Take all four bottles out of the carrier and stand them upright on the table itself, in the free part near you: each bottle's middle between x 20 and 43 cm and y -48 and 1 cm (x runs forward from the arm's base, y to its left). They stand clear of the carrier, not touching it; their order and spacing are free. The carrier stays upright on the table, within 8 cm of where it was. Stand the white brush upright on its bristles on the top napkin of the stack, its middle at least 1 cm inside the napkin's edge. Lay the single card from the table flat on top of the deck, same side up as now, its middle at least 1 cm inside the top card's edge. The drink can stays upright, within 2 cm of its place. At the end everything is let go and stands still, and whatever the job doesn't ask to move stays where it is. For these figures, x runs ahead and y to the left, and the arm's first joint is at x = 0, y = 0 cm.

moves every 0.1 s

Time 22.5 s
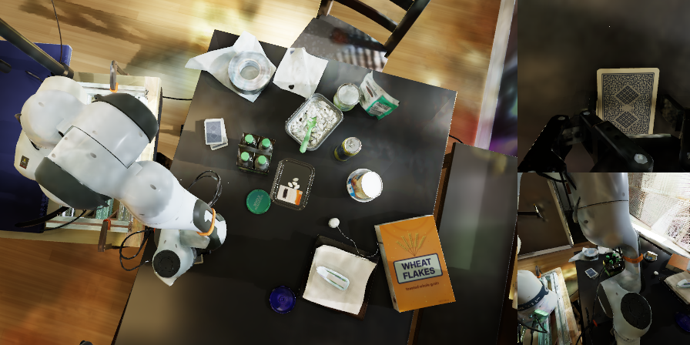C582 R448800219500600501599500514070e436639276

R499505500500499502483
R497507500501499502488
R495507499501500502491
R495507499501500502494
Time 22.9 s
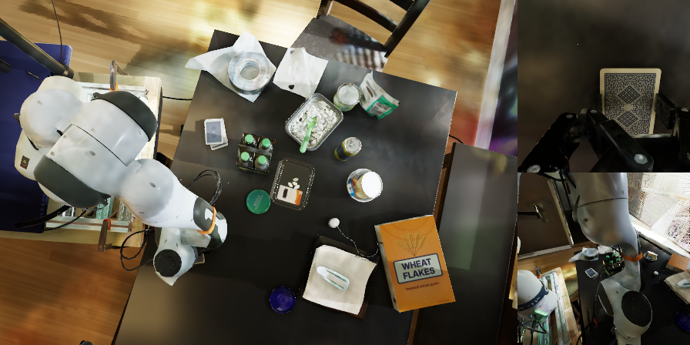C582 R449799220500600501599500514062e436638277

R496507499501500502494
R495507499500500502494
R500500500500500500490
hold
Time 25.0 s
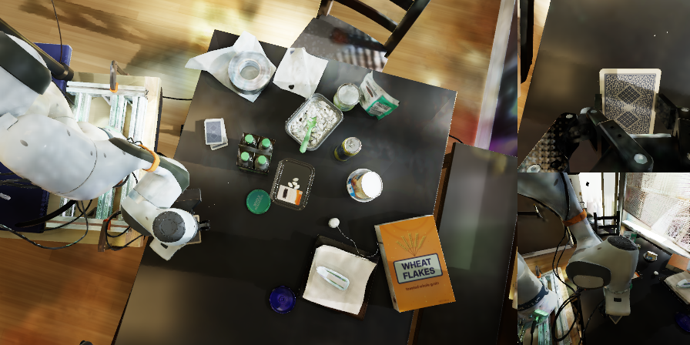C582 R450770243493600497599507514062e399615288

R524486615504503491490e426494474
R525486613503503492490e449496488
R522488603502503494490
R518492588501502496490
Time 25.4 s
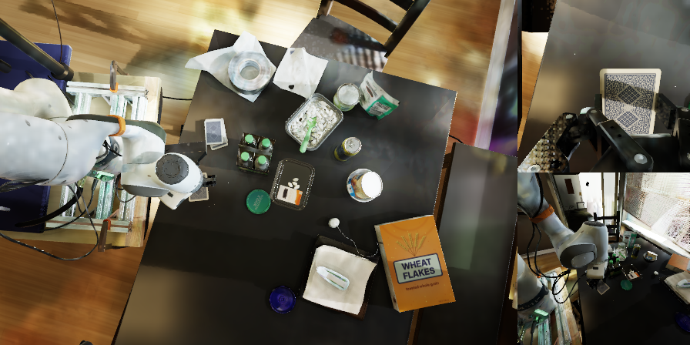C582 R455768277499600500599501512062e385613284

R517497581500502497490
R518505580
R518511581500502498490
R517525572
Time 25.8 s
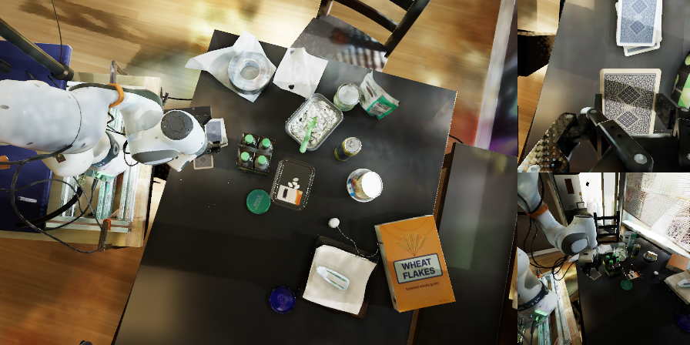C582 R458769303500600502599500511062e390613290

R517537562
R516543537497501499490
R517545518495499498490e565524578
R516536504495498498490e551522557
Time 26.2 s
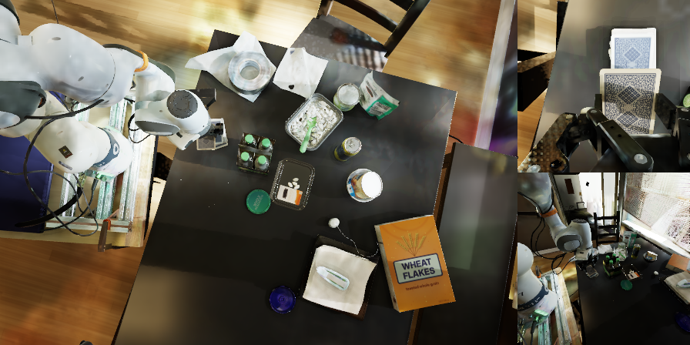C582 R459777317501600503600499508062e402615307

R513527497496498499490e538518536
R513516494497498499490
R514507494
R513501497
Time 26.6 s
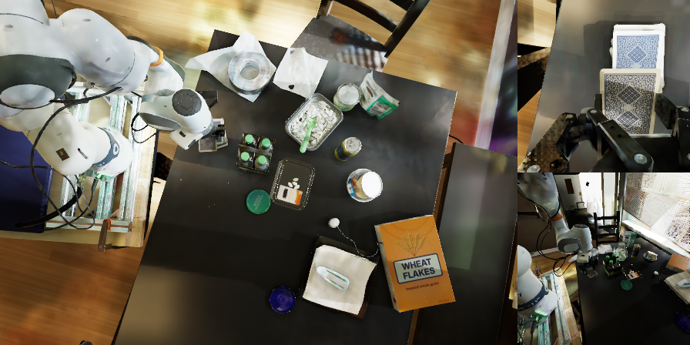C582 R459783316500600499600500509062e409618315

R512500498
R511500499
R509500499
R506501499
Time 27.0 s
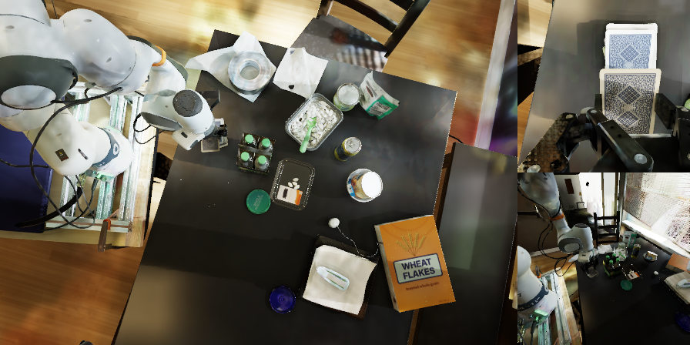C582 R462782316502600500600498509062e409619315

R503502499
hold
hold
hold
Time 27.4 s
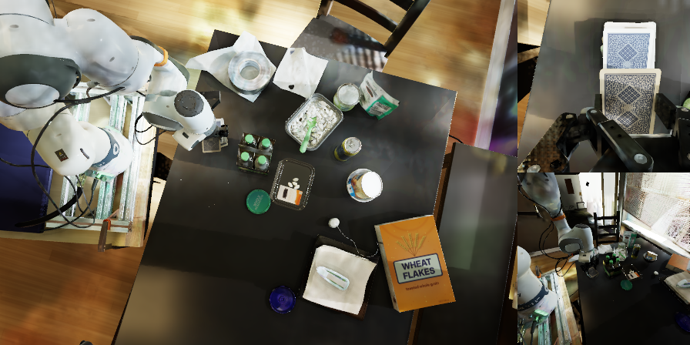C582 R462783316502600500600498510062e410619315

hold
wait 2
R500503510
R501506519
R502516527
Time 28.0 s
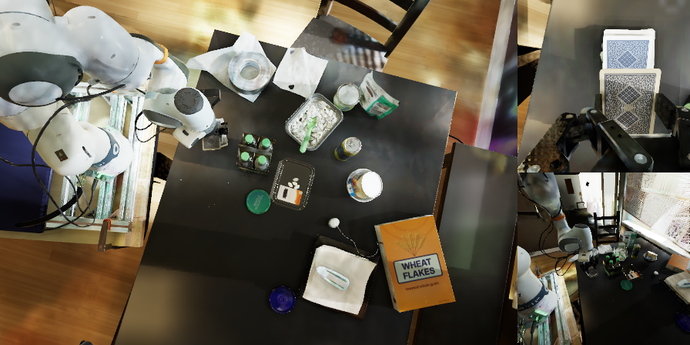C582 R462783319502600500600498510062e411620317

R502525530
R502528521
R502529510
R503524501
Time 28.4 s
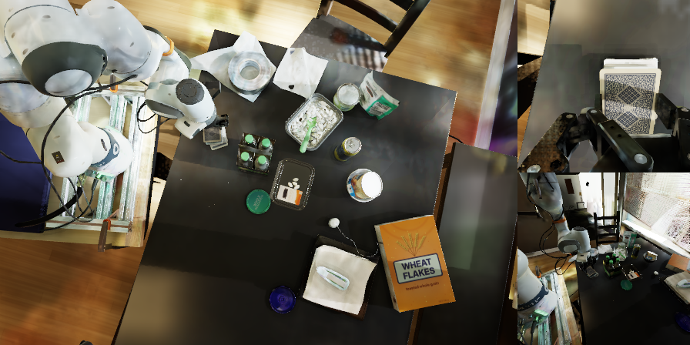C582 R461790326502600500600498510062e417624321

R504518498
R505511498
R504505499
R503502500
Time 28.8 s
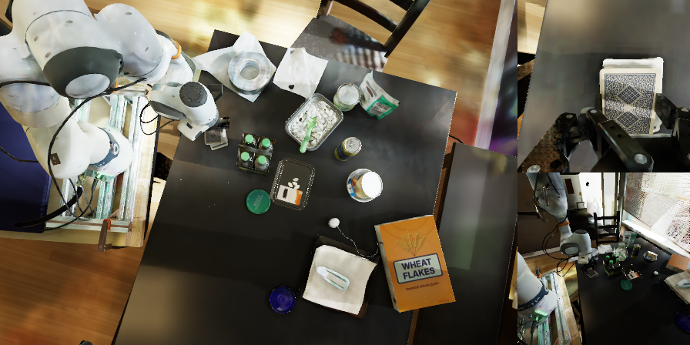C582 R462794326501600500600499509062e422627322

R502500500
hold
hold
hold
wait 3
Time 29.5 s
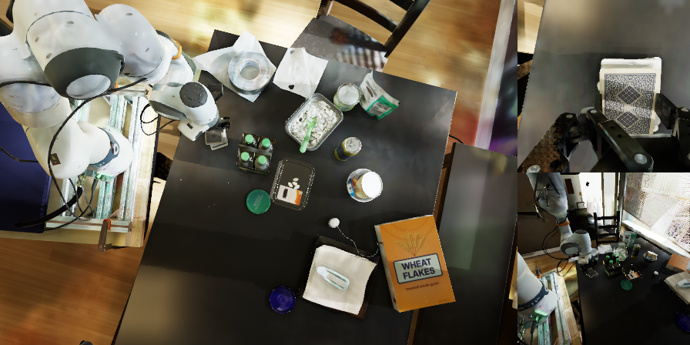C582 R463793326502600500600498510062e423627322

hold
R500500501500500500518
R500500501500500500518
R497486500500500502518
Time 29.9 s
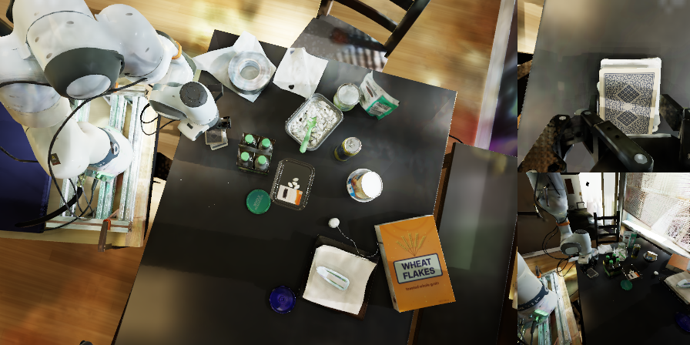C582 R463793326502600500600498510075e422627322

R493473499499500503509
R493447501
R492424507501500501500
R486407511503501501500e405450389
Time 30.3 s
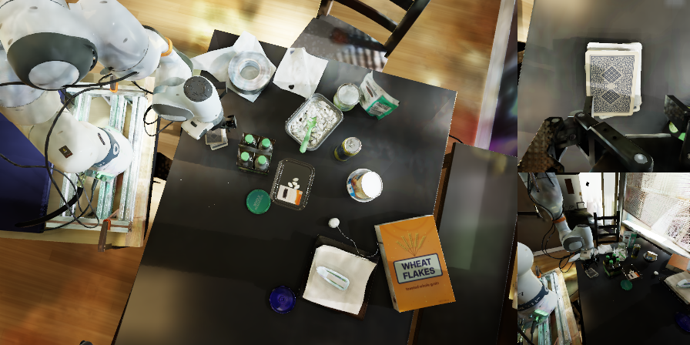C582 R468784323502600495599498512080e411622321

R478397512505502502500e397459358
R478392507505505502500e394472349
R484387501505508501500e393486353
R507396488504512499500e414495385
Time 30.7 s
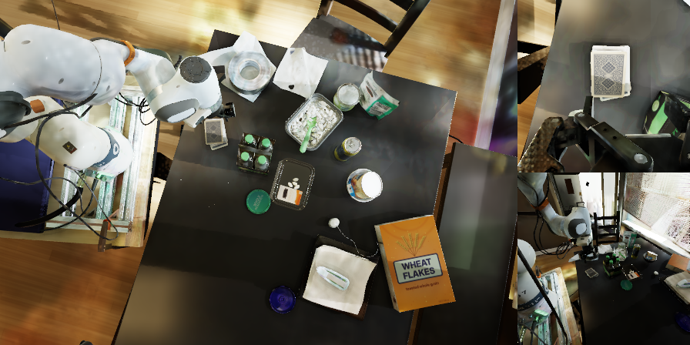C582 R467761326500600496599501510080e394613298

R531412478505514497500
R549444470503515498500
R560473464500515501500
R567496464497514503500
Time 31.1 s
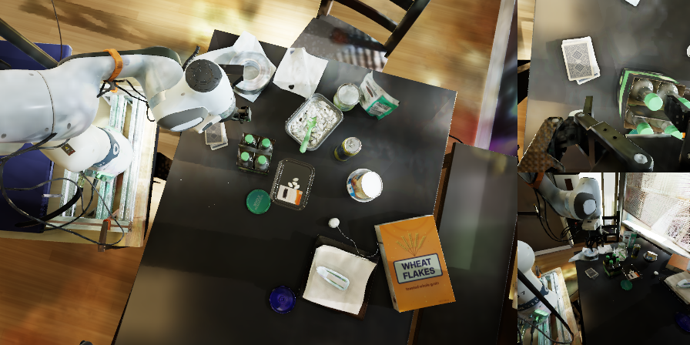C582 R483740318505600505600495494080e384614283

R573508465496513504500
R573519468494511505500
R572527470493510504500
R553535478492507504500
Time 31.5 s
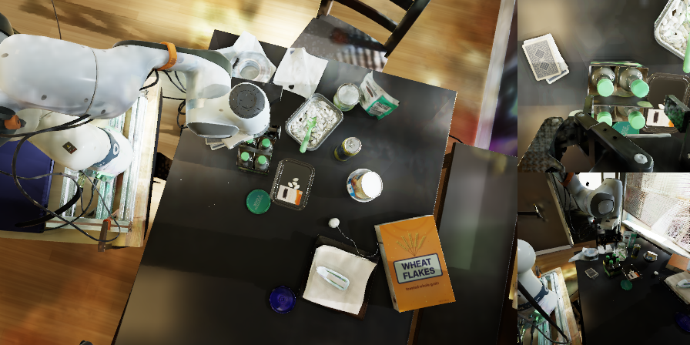C582 R503742309504600507598497481080e400614299

R534541485492505503500
R517532491493502503500e535517540
R507520494495501502500
R503508497498501502500
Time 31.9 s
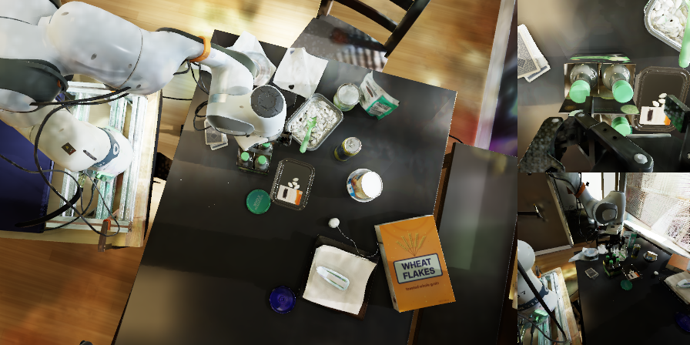C582 R510752307502600500598498480080e411619314

hold
R500497500
R498497500
R497498502
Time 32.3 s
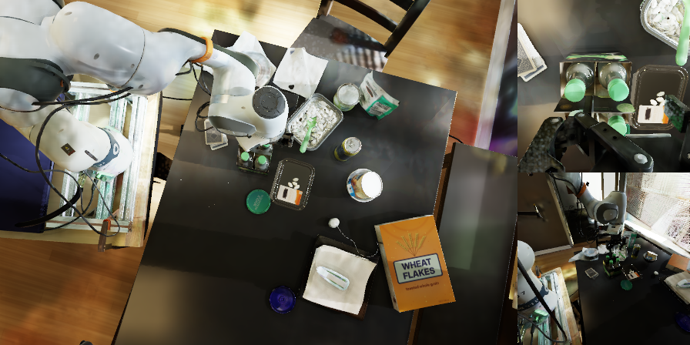C582 R511752306502600499598497479080e412619314

R496499502
R496499502
R497499502
R498499501
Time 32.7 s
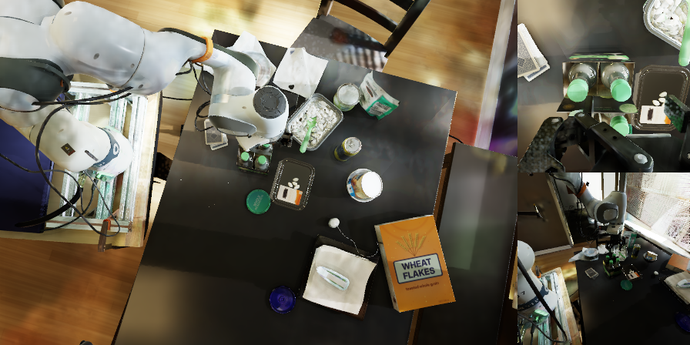C582 R510752306501600500598499479080e412619314

R499499501
hold
hold
hold
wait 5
